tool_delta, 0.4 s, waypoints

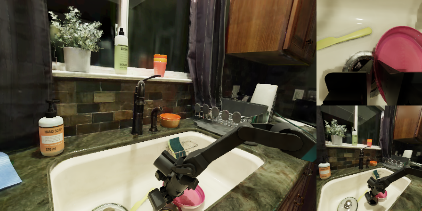R 74 471 535, -18 85 50, 82 -16 55, 7. Camera 288, 1 19 98, 100 -8 0

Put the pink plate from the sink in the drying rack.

R486531403500502498493
